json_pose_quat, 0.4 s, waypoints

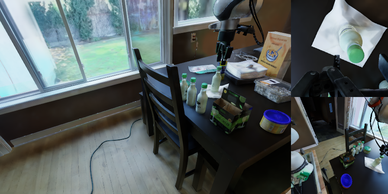R 626 -313 195, -1 1 -100, -89 46 1, 56. Camera 105 394 494, 77 -33 -54, -44 -89 -8
{"arm": {"position": [0.626, -0.313, 0.195], "rotation": [0.003, 0.518, -0.855, -0.006], "gripper": 0.056}}

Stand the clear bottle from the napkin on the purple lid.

{"arm": {"position": [0.626, -0.313, 0.158], "rotation": [0.000, 0.516, -0.856, -0.003]}}
